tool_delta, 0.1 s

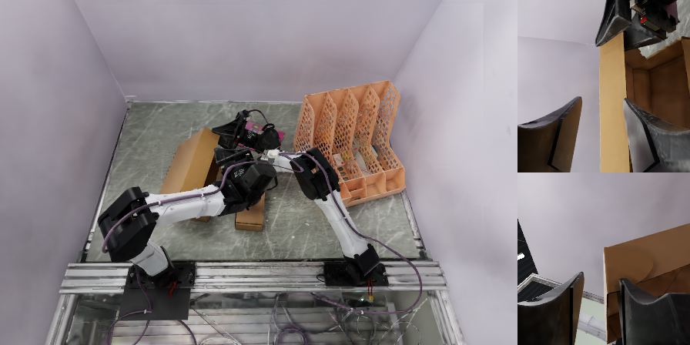R -122 753 615, -92 -33 20, -33 94 6, 38. L -85 719 497, -30 18 94, 29 95 -9, 49. Camera 943, 3 85 52, 100 -4 0

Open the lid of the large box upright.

R500500500500500500499 L497496497501501497501
